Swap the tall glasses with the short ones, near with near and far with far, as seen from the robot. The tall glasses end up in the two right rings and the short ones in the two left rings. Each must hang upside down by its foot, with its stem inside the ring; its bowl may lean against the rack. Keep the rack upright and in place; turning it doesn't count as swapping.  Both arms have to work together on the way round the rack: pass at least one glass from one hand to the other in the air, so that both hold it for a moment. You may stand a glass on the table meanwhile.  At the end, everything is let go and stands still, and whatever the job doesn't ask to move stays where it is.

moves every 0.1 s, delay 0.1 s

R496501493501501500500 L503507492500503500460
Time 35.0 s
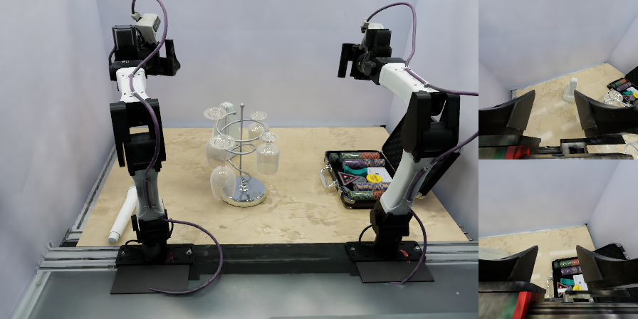C533 R593606541507522597600503492088 L444596526535505594594498465088

R491503487502502499500 L505514485500506501460
R482501476505502499500 L507517478502508502465
R473491469510501500500 L510508473506510504493
R478481474513501501500 L510495477509510505495
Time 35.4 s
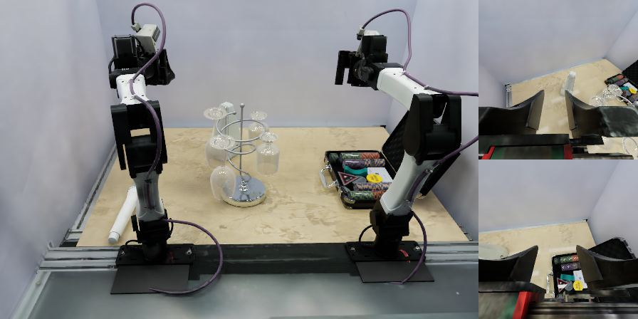C533 R586612534506524597600501494088 L445606520539510592592494462043

R480479474514501501500 L512493477510510506500
R481484475514502502500 L512497478509510506500
R475492473512501501500 L511505477507510505500
R472495471511500502500 L512508475507511505500
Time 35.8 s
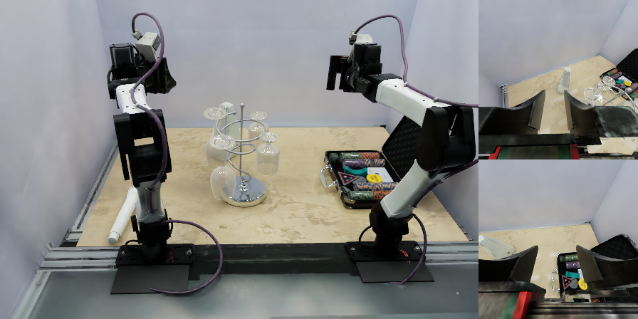C533 R579612527504516599600501496088 L447608515545508589590496456043

R474494472512501502500 L512508475507511505500
R477495472512501502500 L513508474507511504500
R477497471511501501500 L513507474507511504500
R478497470511501501500 L513508474508511504500
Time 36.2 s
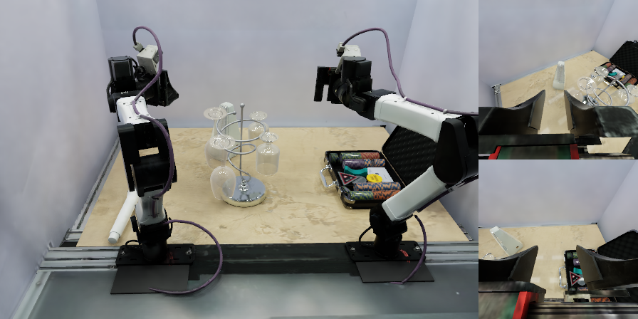C533 R568615518499510600600501501088 L450614508551508586586497449043

R479497470511501502500 L513509475507511505500
R479497469510500502500 L513510475507511504500
R480495468510500503500 L513510475507511504500
R480494468509500503500 L512512475507510504500
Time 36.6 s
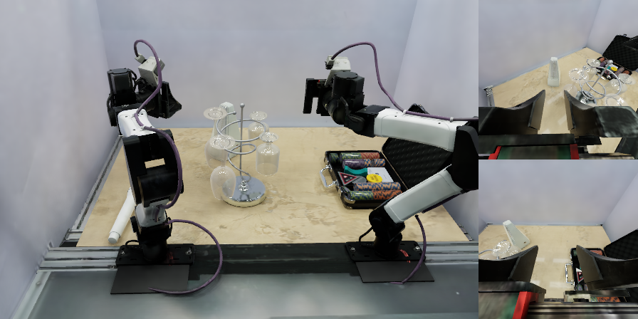C533 R558618508493503600600499507088 L452620501558506582582498442043

R480493466509499504500 L513512475506510504500
R481492466508499504500 L512511476507510504500
R482492465507499504500 L511512476506510504500
R481493465506499504500 L510513477506510503500
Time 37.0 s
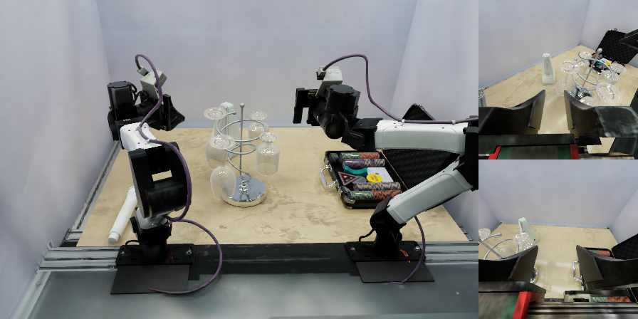C533 R549618497486496599599500514088 L455626494563505578578500437043

R481496465505498503500 L510512478505510503500
R481500467504498503500 L510512479505509503500
R480506468503497502500 L511512480505509503500
R480509468502496502500 L511513480505509503500
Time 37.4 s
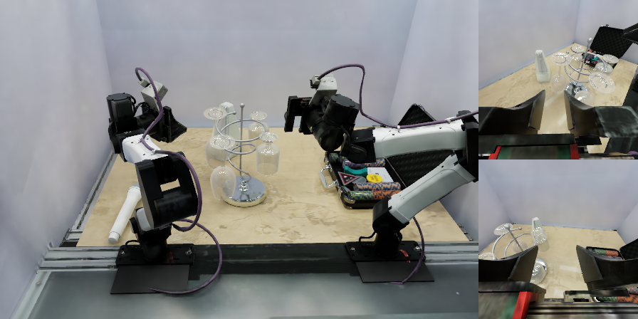C533 R539619484479491597598501522088 L458631487568503573573502432043

R484508473502497502500 L509511483505508503500
R486514476501497502500 L509510484505507502500
R486520478501497501500 L510511483505507502500
R487528481501496500500 L516515481504509502500
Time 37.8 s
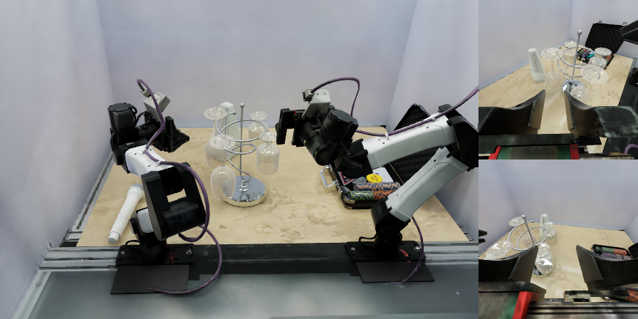C533 R533625476473490596596501527088 L461636483572502569569506428043

R489530484501497499500 L521516479503511502500
R493527490500498502500 L520515483501509501500
R495522493499498504500 L518515486500506500500
R496518495499498504500 L516514490500505499500
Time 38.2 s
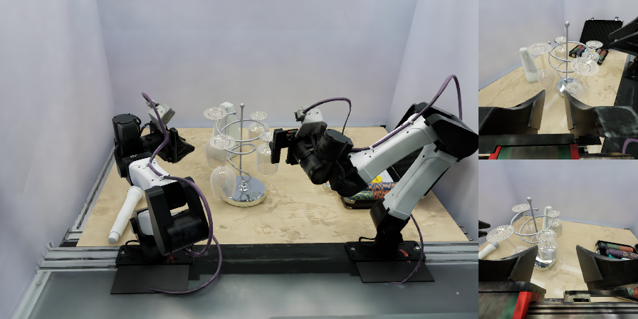C533 R531634474471491595596498529088 L465640478576501565565508424043

R497517495499498503500 L514514491499504499500
R494516495500497503500 L512512494500504499500
R491515494500495502500 L511508495
R492512495500496502500 L511507495501502500500
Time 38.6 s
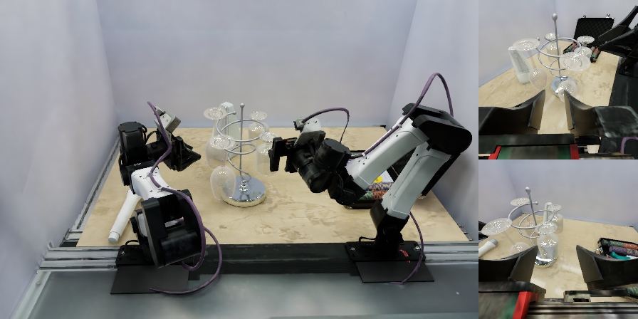C533 R530640473470491595596498529088 L470645475580501561560508421043

R493510496500496503500 L511505495501502500500
R494510497500497502500 L510504496501502500500
R495511498 L508506497499502500500
R496508499 L507505498
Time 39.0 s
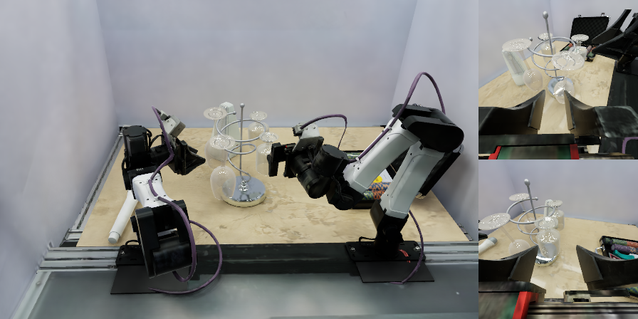C533 R530643473470491595595499530088 L473646474582500558557509419043

R496507499500498501500 L507505498499502500500
R495508499 L507505497
R495510498500498499500 L507506496500502500500
R496508499 L505505497
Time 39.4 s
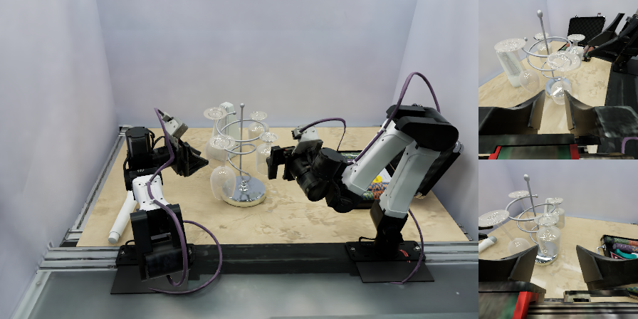C533 R529645473470491595595498530088 L475646473583500556556509417043

R497504499 L503504499
R497502499 L501503500
R497502498 L501502501
R497502499 L501502500
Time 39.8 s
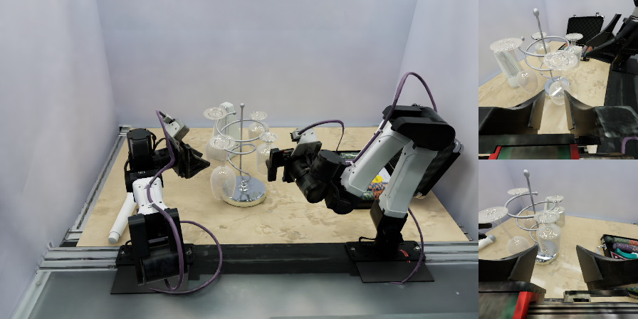C533 R530645473470491595595498530088 L475647472583500555555509417043

R497502499
R497502499
R497502499
R498501499
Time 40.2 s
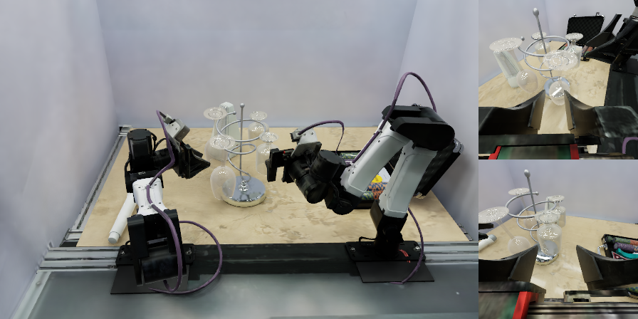C533 R529646473469491595595498531088 L475647472583500556555509417043

hold
hold
hold
R497506501499500500500 L502503504500500501500
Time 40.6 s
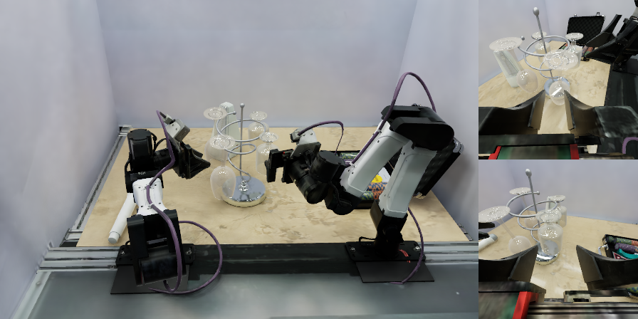C533 R529646473468491594595498532088 L475647472583500556555509417043

R494512502497500501500 L504505509500498503500
R486522504495500500500 L513508513501499504500
R480528505494499500500 L519511517500500504500
R477525513495499500500 L522508518501500503500
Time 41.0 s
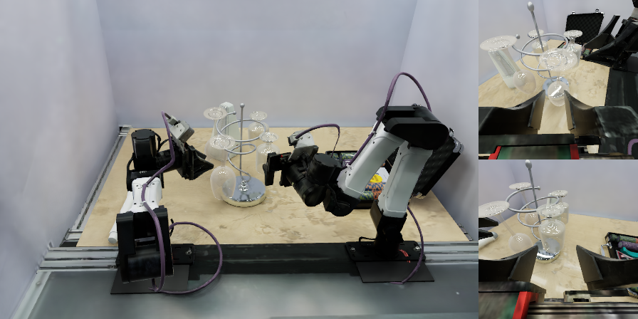C533 R527652473468495594595498532088 L480650473585503552552509415043

R474516520496498502500 L521505520502499502500
R476502526498499504500 L518501517504498501500
R478494528499499505500 L517499513504500501500
R483493524499500504500 L509495510505499500478
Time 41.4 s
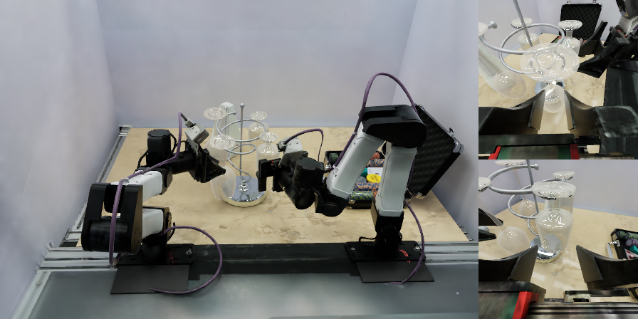C533 R522659482468499595595497532088 L488656476587509549548505413040

R486492521500501504500 L503491508506498499478
R489493513500501503490 L499489507506498499484
R491492507500501503490 L499491504505499499500
R492490504500501503493 L500492504504499499500
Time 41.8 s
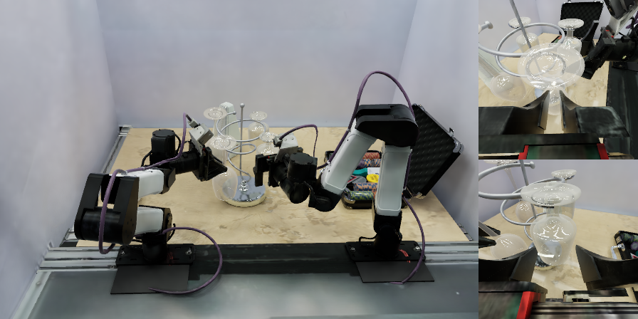C533 R521660485468499595595497532078 L489656477587509549549506413023

R493489503501501504500 L500492503504499499500
R493488503501501504500 L500492503504500499500
R493488503501501504500 L500494502503500499500
R494489503501501504500 L501495501502500499479
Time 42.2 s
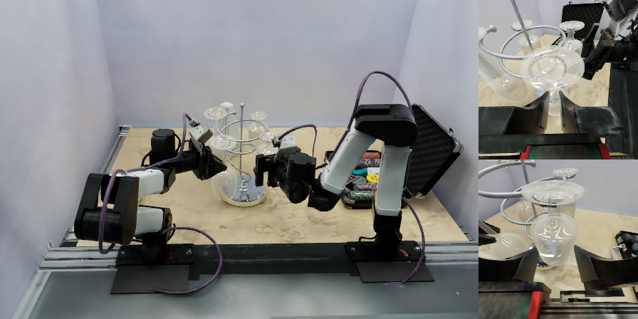C533 R520659485468499595595498532078 L489654478586507550550509414021

R497493502 L500498500501500500479
R501498501 L500500500500500500488
R502499501 L501500499500501500489
R502499501 L501500499499501500489
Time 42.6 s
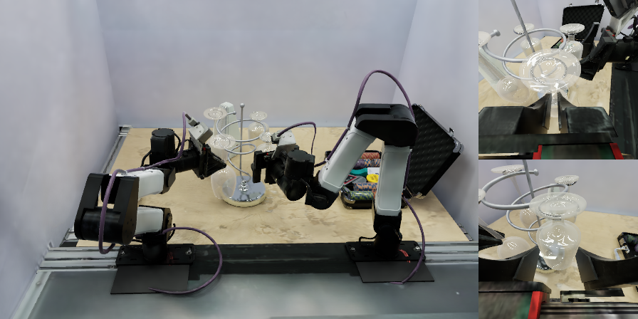C533 R519657486468498595595500532078 L489654478586506551550510414013

L500500500500501500489
L500500500
hold
R500499500500500500477
R500499500500500500477
R500500500500500500483
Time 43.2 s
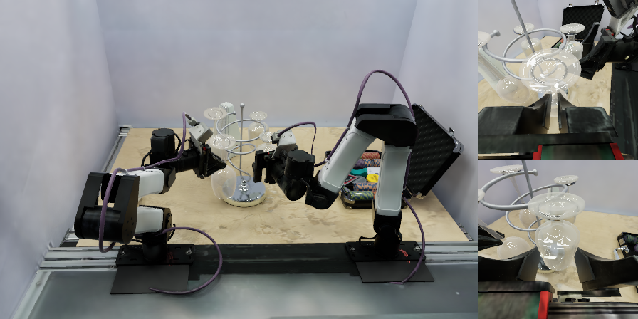C533 R519657486468498595595500532067 L489654478586506550550510414013

R500500500500500500488
R500499500500500500488
R500500500500500500488
L498491497499501500490
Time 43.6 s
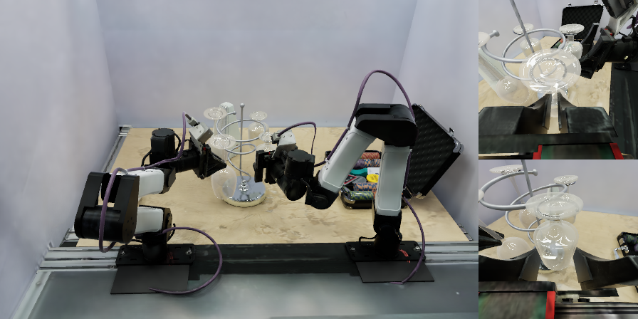C533 R519657486468498595595500532067 L489654478586506550549510413013

L496483495499502501490
R505498499500500499490 L493481491
R511497498500500498490 L492480488500502501490
R516497493499501498490 L491491483499503500490
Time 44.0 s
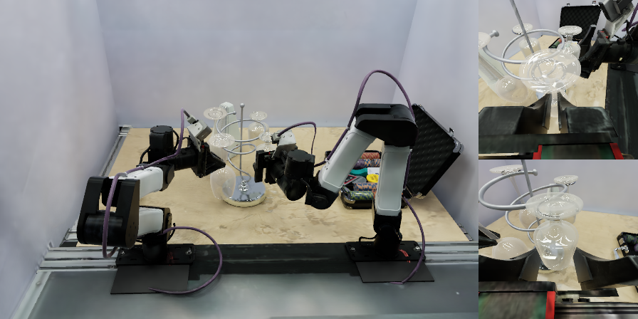C533 R519657486468498595595500532067 L487651476587507549548508413013

R521497488499502498490 L490504479496503500490
R523500487500502497490 L487500478497502501490
R522504486500502496490 L486496477498500501490
R522507486500500495490 L491494478497498504490
